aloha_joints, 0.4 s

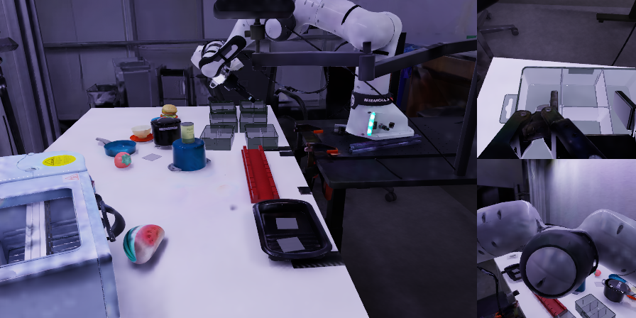R joints -40 73 -6 -50 -29 87 -41, 349 -545 72, -77 -7 -64, -10 100 1, 62. Camera 500 1313 534, -4 -92 -38, -100 5 0
[-0.698, 1.269, -0.110, -0.868, -0.507, 1.515, -0.719, 0.70]

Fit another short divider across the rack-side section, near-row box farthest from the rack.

[-0.663, 1.026, -0.086, -1.238, -0.499, 1.630, -0.625, 0.70]
